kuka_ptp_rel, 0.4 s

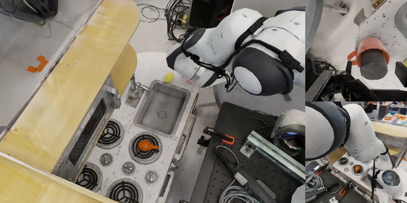R joints -21 62 -10 -98 74 180 -53, 511 -412 60, 25 -25 -94, 70 71 -1, 71. Camera 377 313 1044, 21 -45 -87, -91 -42 0

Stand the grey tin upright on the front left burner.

PTP_REL {A1 -0.29, A2 -0.06, A3 0.39, A4 -0.10, A5 -0.28, A6 0.28, A7 0.08}
GRIP(71.6)
